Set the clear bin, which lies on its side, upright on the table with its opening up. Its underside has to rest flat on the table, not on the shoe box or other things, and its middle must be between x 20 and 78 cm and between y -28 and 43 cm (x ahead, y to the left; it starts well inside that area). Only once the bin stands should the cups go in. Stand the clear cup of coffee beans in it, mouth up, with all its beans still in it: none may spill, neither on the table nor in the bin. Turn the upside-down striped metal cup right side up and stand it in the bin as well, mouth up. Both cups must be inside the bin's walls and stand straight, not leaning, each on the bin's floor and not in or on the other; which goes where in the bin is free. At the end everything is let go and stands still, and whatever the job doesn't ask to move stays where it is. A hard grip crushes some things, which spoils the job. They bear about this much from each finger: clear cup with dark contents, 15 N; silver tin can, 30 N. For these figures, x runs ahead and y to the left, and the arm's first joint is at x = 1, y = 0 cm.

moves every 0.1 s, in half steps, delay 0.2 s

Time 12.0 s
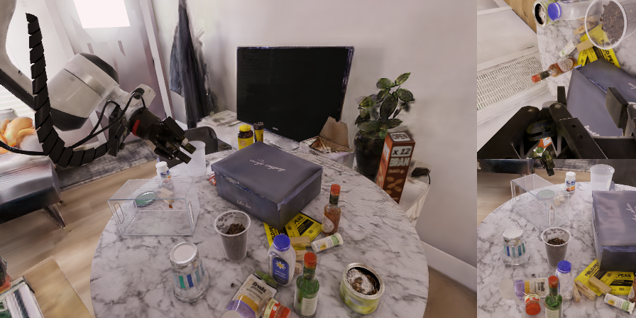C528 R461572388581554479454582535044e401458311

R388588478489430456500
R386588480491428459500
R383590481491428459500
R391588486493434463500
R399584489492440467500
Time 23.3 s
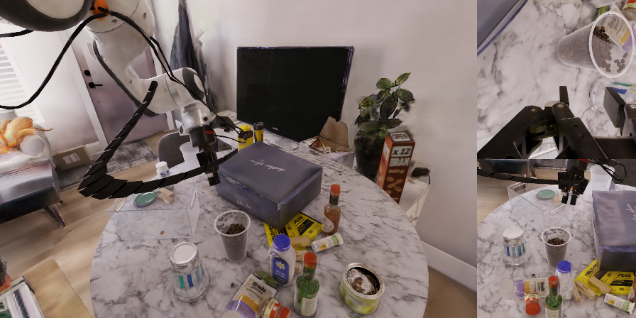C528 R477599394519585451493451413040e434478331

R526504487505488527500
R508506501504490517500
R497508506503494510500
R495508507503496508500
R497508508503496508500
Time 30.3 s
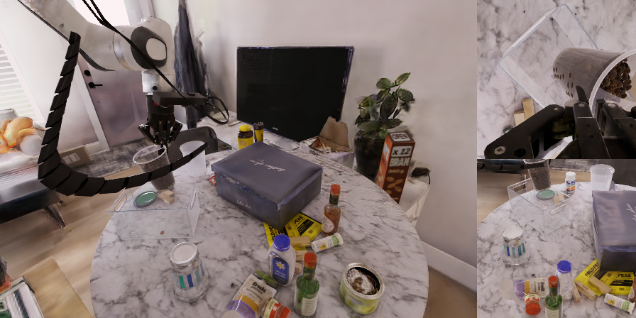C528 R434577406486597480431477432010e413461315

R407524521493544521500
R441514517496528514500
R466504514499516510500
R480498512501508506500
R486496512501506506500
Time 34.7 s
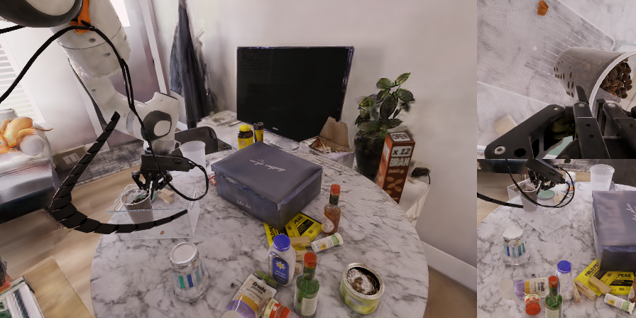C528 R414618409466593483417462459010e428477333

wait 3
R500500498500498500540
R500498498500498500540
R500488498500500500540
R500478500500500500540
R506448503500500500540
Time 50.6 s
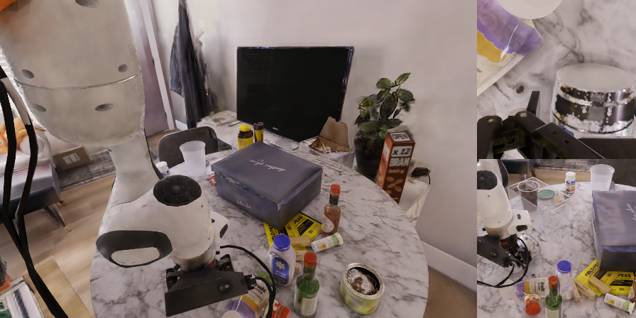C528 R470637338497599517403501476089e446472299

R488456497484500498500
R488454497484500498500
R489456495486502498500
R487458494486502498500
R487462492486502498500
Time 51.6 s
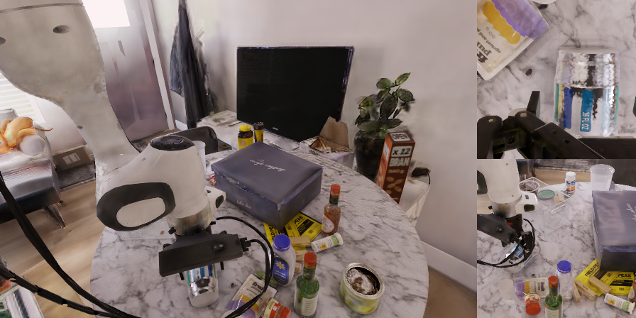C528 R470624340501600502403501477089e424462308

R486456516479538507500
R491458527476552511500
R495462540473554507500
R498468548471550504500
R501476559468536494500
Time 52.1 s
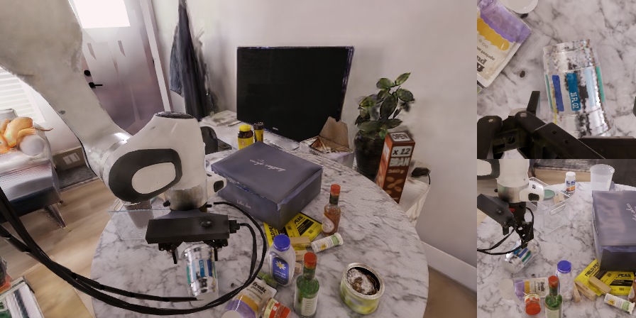C528 R467616342496599490400496497089e417459305

R502484565466524486500
R505494577461504475500
R505504589458492469500
R506510596456482466500
R508516600456476464500
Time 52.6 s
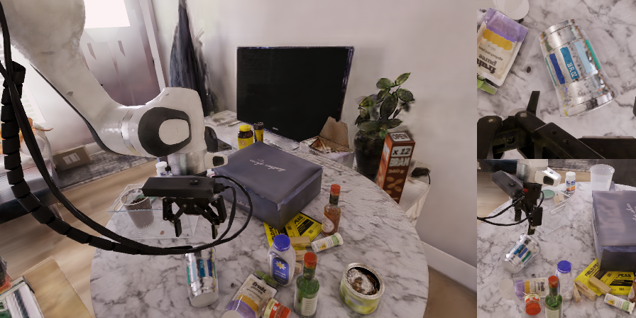C528 R467608353502596472401507515089e414459309

R510520584461478471500
R512524568469482476500
R511526542477490487500
R509524521485496494500
R507522509490498499500
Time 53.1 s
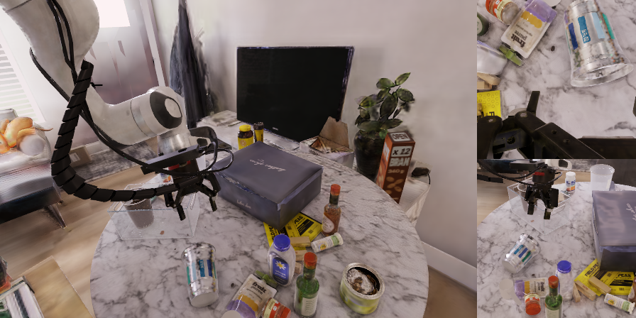C528 R467607368526585455404529499089e414464322

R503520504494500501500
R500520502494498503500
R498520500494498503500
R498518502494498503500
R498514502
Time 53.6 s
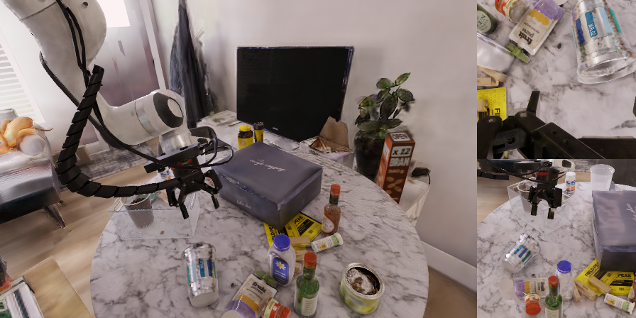C528 R469607370529583452405531497089e415467326

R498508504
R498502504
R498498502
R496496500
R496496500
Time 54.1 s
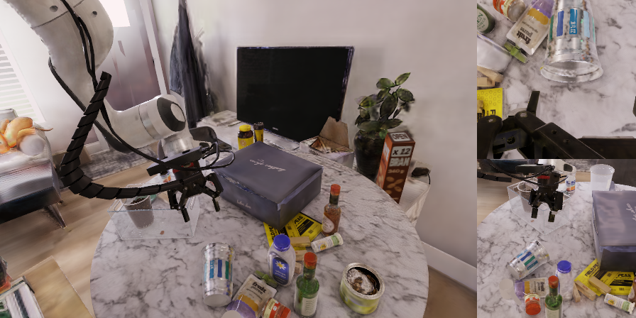C528 R469610370529582450405531496089e416469328

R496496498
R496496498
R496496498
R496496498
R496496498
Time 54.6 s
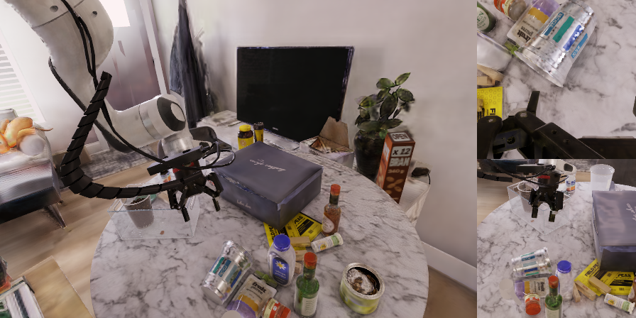C528 R469610370529582450405530495089e416469329

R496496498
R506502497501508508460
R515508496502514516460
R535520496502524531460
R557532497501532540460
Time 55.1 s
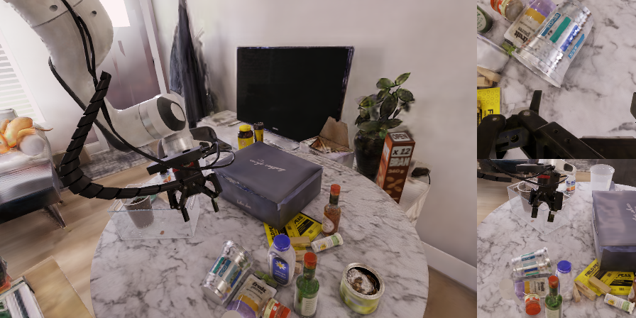C528 R468610370526583450404528497080e417469329

R571544499500538546468
R576556503498538548478
R572562507498536548488
R565564512498534546500
R555564513497532542500
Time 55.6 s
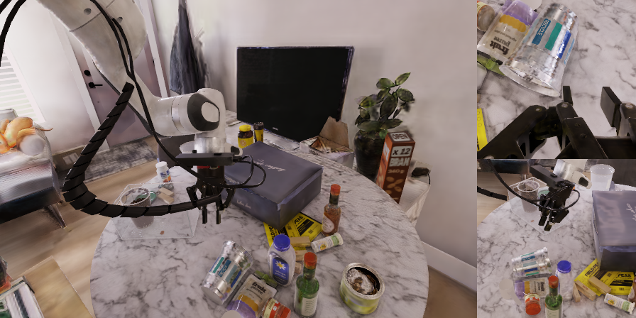C528 R475611367493586449402502518033e426474330

R549562510497528538500
R534566500499522528500
R519568490498516520500
R501568478497510512500
R488566470497506506500
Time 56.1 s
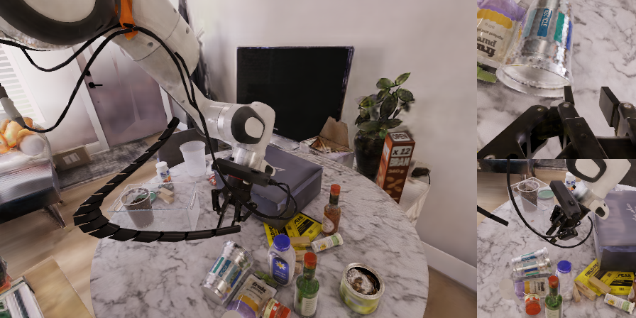C528 R482619367463580453409479535032e440487335

R484560470
R482558468
R489548474
R497538479
R504530486
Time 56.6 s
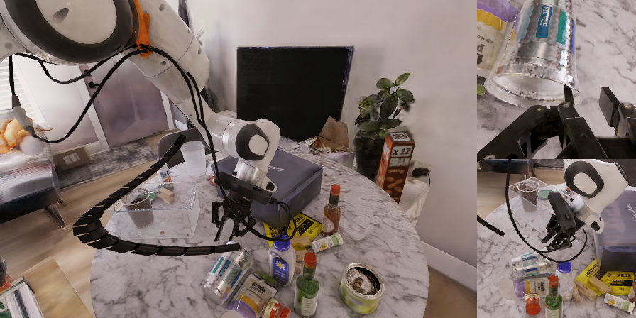C528 R479626363458577453411475538032e444492336

R507524491
R507520493
R505514495
R502508498
R502504500
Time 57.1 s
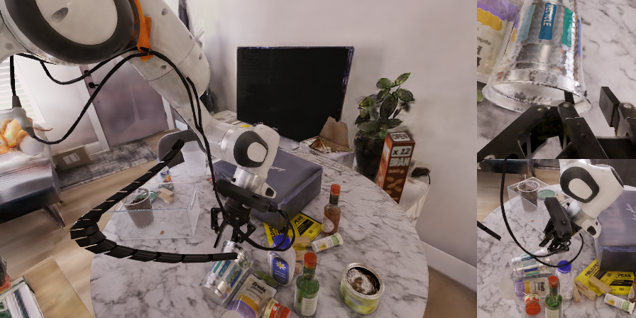C528 R479630361458578454411475539032e444492335

hold
hold
hold
hold
hold
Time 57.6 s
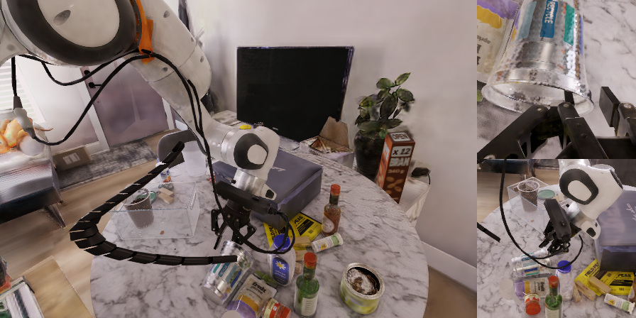C528 R479631361458578454411475539032e445492335

R502498498498500500471
R502498498498500500471
R502498500498500500475
R502498500500500500486
R502498500500500500495
hold
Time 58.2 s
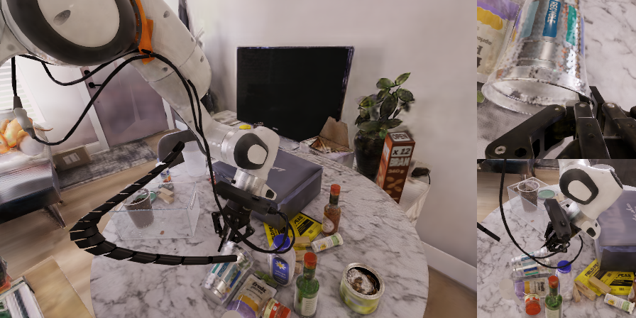C528 R479631361458578454411476539008e445492335

R500476500
R500454500
R497416508501502494494
R492380513502504486494
R480364530506512468494
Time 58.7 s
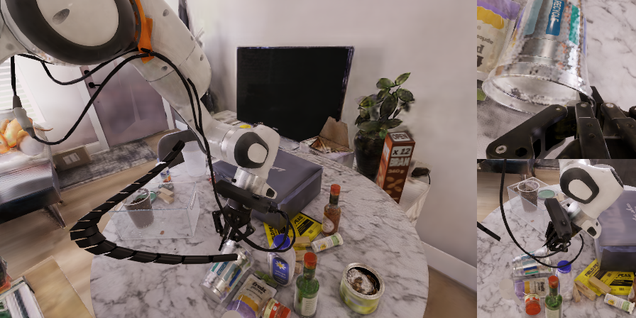C528 R480629361459579454411476539007e444491335

R465362542508516455494
R451366552512522439494
R444372558515524429494
R442376557517526426494
R443378553520528424494
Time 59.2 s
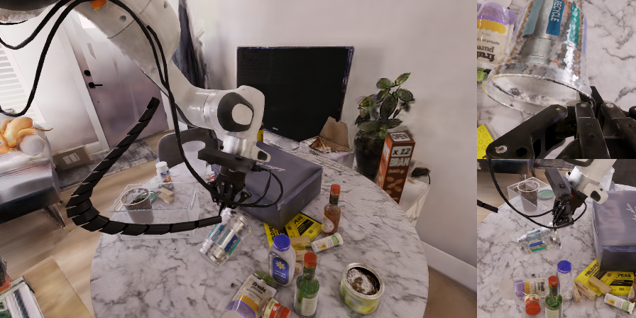C528 R480608372475588460412496547007e432476328

R445380552522528424494
R449384552522528424494
R445390556525528427494
R442396559527528427494
R432408564535526430495
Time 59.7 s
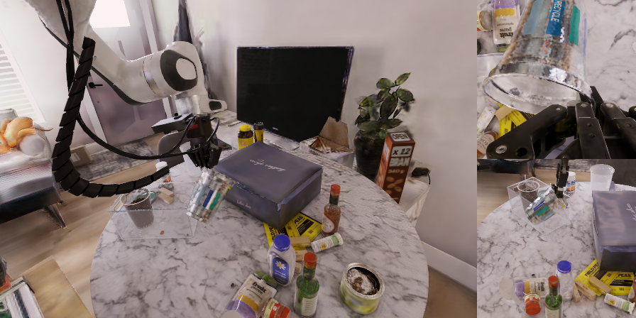C528 R473586387517594470428532562006e413462317

R425416565539522432495
R412442560544516441495
R403462552547510449495
R393500537551498466495
R384528528555488481495
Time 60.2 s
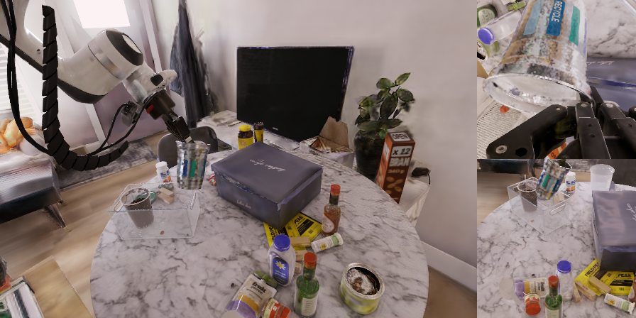C528 R460570404555582486457543579006e403458310

R387546514554482491495
R391552505551478496495
R412542495538482499495
R429532489530486500495
R455516486518490502495
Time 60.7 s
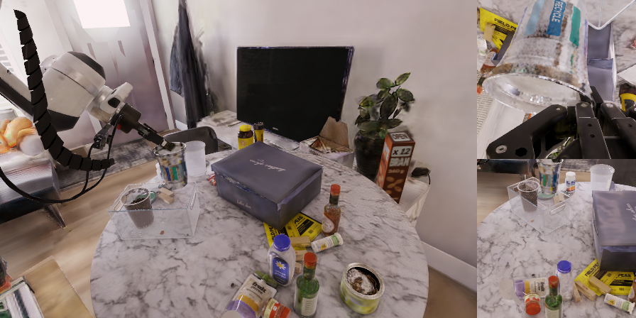C528 R441575413567573517456520587006e399457308

R474504485510494501495
R488498484
R492496485
R492496485
R492498483
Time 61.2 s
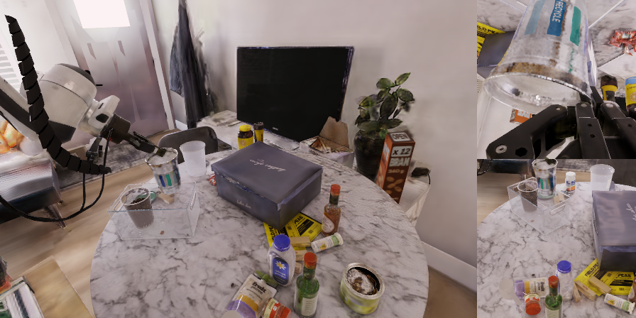C528 R434579414566570527452511587006e398457307

R492496485
R496496487
R499498492
hold
hold
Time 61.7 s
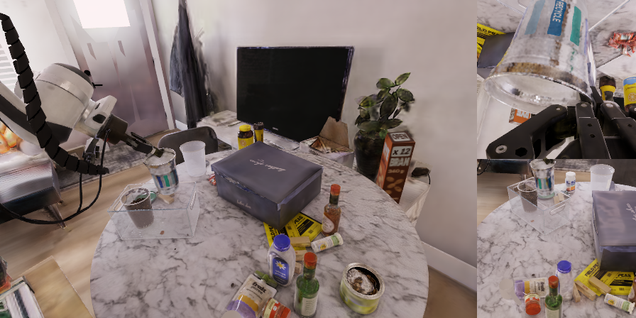C528 R433578412565570528451511587006e398456305

R502502502
R501502504
R500502504
R500502504
R501502504
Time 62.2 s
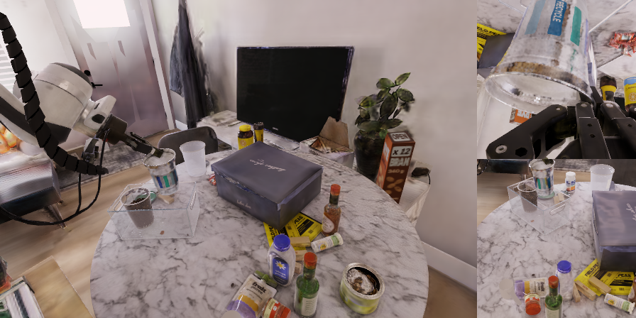C528 R433578411565570528451511587006e398456304

R501502504
R501502504
R500502504
R500502504
R503520504494500501495
R507538507488500501495
R507572507486500500495
R507600507486502500495
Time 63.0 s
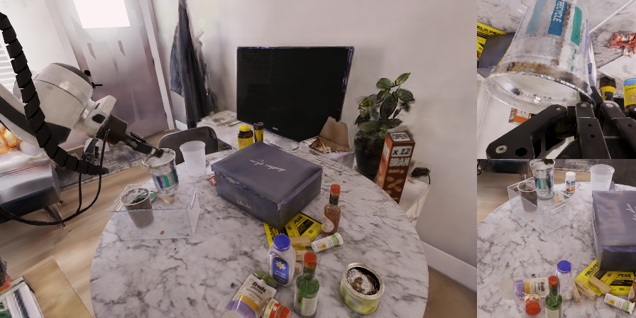C528 R433579411565570528450512586006e398456305

R507628509490502501495
R507642511
R504642513
R502634512
R500606514504504500495
